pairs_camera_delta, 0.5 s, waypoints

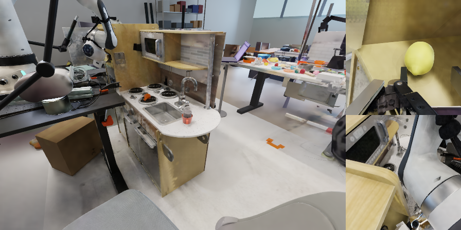R -479 -444 1263, 6 -20 98, 95 -29 -12, 55. Camera 447, 0 -87 -49

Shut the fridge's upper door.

position x=-59 y=+6 z=-93 rotation rx=-0.3 ry=-17.4 rz=-18.7 grip=-1
